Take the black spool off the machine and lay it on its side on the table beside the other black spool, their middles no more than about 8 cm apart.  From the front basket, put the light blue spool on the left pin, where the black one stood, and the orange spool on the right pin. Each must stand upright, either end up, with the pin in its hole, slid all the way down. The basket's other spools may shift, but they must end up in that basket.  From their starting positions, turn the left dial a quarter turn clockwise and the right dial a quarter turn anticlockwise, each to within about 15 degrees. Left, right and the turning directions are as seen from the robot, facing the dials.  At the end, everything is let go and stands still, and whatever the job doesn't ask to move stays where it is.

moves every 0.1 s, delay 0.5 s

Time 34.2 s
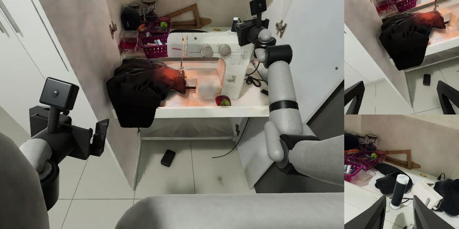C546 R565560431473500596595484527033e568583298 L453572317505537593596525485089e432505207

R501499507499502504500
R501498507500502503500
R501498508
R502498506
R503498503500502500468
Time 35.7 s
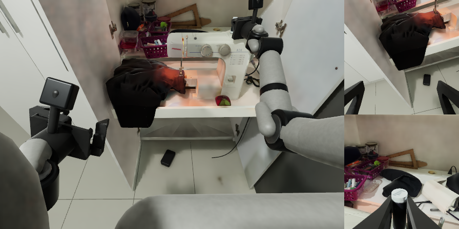C546 R564560439474500597597500526017e562573305 L453572317505537593596525485089e432505207

hold
R500493500 L499501503499502500460
R501487500 L499503505499504501460
R500479500 L499507510498508503460
R500470500 L500511513497512504480e487507512
R500460500 L500512517497514505500e486507516
R500452500504500499490 L500511519497515505500
R500451498505500499490 L501511520497516505500
R501450497506499498490 L500513519497516505500
R503451491502498497490 L501515518496517505500
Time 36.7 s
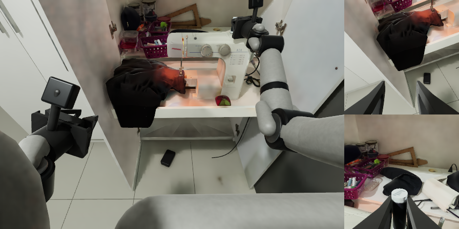C546 R564560439474505596597502526017e562572305 L452575320513540591592529474033e429505211

R506479486493496496490 L501515518496517506500
R510501482487495494490 L501514518497516506500
R511505479485495493490 L502515517497517506500
R511500478485495493490 L501515517496517506500
R510497478486494493490 L500515517496516505500
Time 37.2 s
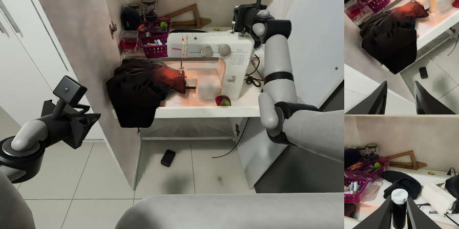C546 R564545437473504596596500527017e565569306 L450582330532547582579535450033e423507223

R511496477486494493490 L502513518497516506500
R511498477485495493490 L502513517496516507500
R511498477485495493490 L506507516495513508500
R510497478485494493490 L507502516494510510500
R513500478485495493490 L510497516493508513500
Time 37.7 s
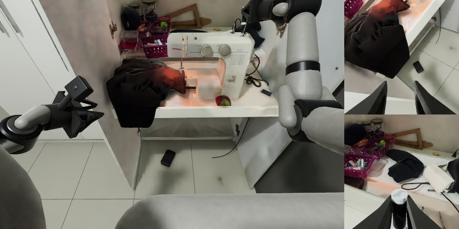C546 R569550427467533588593499536017e574564306 L448588339547555568558539428033e419509237

R515504477485495493490 L510489519494506515500
R514513476484496493490 L513486518495505515500
R515520475484497493490 L514487516494506514500
R513525478485498494490 L516488513494506512500
R512527480486499495490 L515488513495505512500
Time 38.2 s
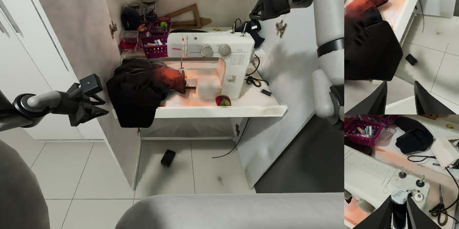C546 R573551416464560572589499545017e586553304 L449593347549570552536538415033e419511248

R510523483489499496490 L510491510496504510500
R510523483490499496490 L509491511496504510500
R511526482489499496490e507486494 L506491512495503511500
R510526483489499496490e505485495 L508490512496504510500
R513523485490499495490 L509489513497504510500
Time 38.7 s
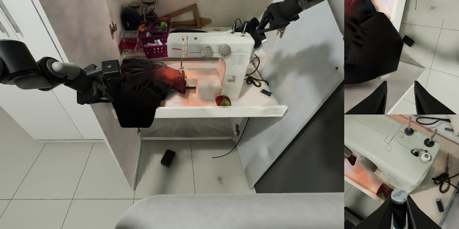C546 R578564405468580550586502551017e593543301 L454588354533585540521535409033e421508256

R512522485490498494490 L507491512495503511500
R509520486491498495490 L508491511496503510500
R507518488492498497490 L510489513496504510500
R507513490493499497490 L508490512495504511500
R506510492494499497490 L508490512497503510500
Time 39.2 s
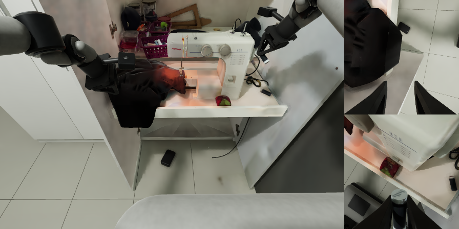C546 R582578396472590532585507553017e596538299 L457585359520593532509530405033e425506264

R502503497 L509491510497503509500
R499498500 L507492509496502508500
R499496501 L506492509497502507500
R499497501 L506492508498502506500
R500497501 L503494505499501504500
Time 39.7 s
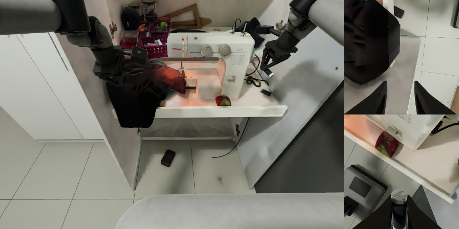C546 R586588390478596518584509553017e595536299 L460582364506597523500523403033e431505272

R500497501 L503494504499501504500
R500498500 L502494505498501505500
Re500493499 L504494506498502506500
Re500492499 L504495505498502505500
R502497501 L503496503
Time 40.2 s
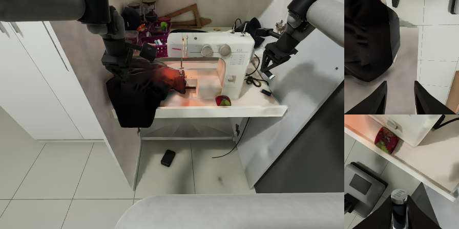C546 R586589389478596517584510553017e594535299 L462580368494598518494518402033e437504279

R502497501 L501497501
L499498500
L499498500
L499497500
L499497500
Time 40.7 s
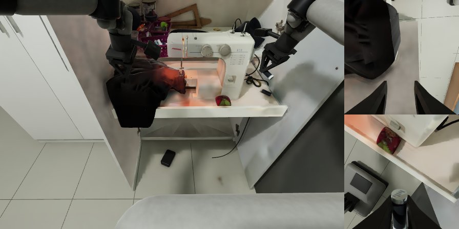C546 R585589389478596516583510554017e594534299 L464578370488598515491514401033e440503281

L500498500
hold
hold
hold
hold
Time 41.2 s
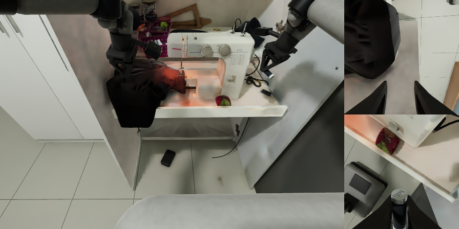C546 R585589389478596517584509554017e594534299 L463578370488598515491514401033e440503282

B505498500
B509495500
B513493500
B516490500
B516490500
B516489500
B516489500
B516489500
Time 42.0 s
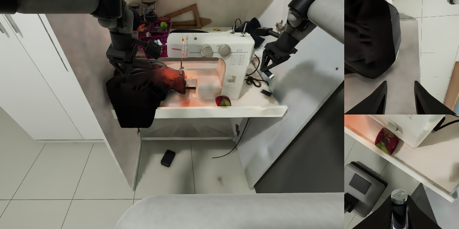C546 R585588391478596517584510554017e593533302 L463577373488598515490514401033e440503284

B516489500
B516489500
B516490500
B516490500
B516490500
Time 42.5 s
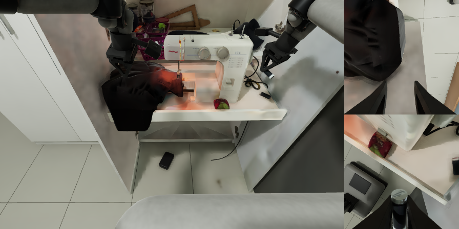C546 R586586391478596517584510554017e594531301 L464575373488598515491514401033e441500284

B516489500
B516489500
B516489500
B516489500
B516489500
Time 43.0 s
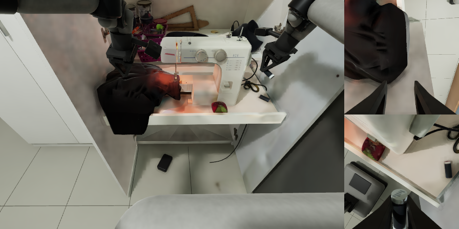C546 R587587391478596517584510554017e596532301 L465576372488598515491514401033e443501283

B516489500
B516490500
B516490500
B516490500
B516489500
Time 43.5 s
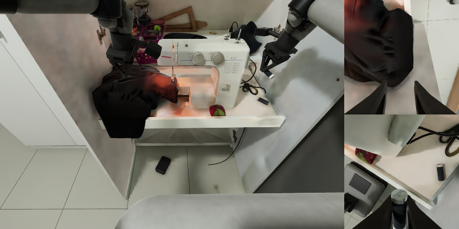C545 R583586392478596517583510555017e592531302 L461575373487598515491514401033e439500284

B516489500
B516489500
B516489500
B516489500
B516489499
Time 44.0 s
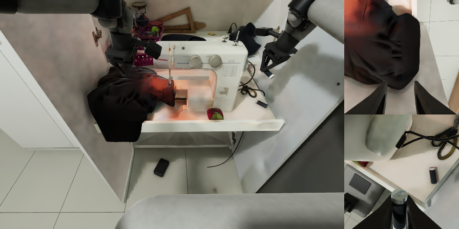C545 R590587395478596516583510555017e600532305 L469576375487598515492514401033e447501286

B512492500
B508495500
hold
hold
hold
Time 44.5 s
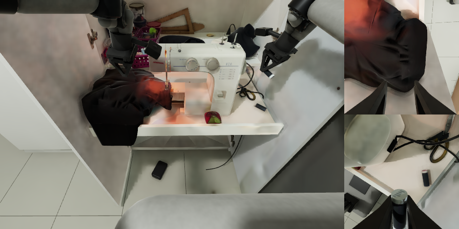C545 R585586393478596517583510554017e594531302 L463575373487598515491514401033e441501284

hold
R500504500
R501509499499501499490
R502521496497502499490
R504532494495503498490
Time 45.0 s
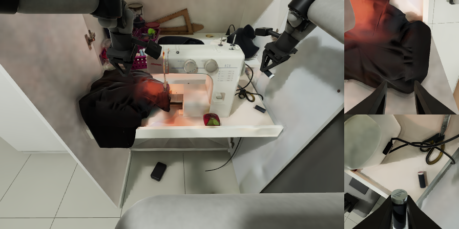C546 R584587390478596517584510554017e592532300 L462576371488598515491514401033e439501283

R504540492494504498490
R504541492495504498490
R503532494496503498490
R505531493495503498490e491508505
R505533494495504498490
R502528495496503499490
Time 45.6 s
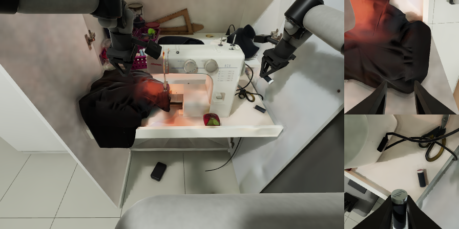C546 R586596389481597514586509551017e591535301 L462576371488598515491514401033e439501283

R498530496496502499490
R502531496496502498490
R501529495496502499490
R498524496
R498519498499501499490
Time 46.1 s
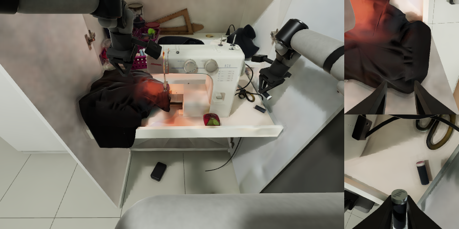C546 R589612386486599507589510545017e587541303 L462576371488598515491514401033e439501283

R500518498
R499516497498500500490
R499512497e490502504
R497509498
R495508500
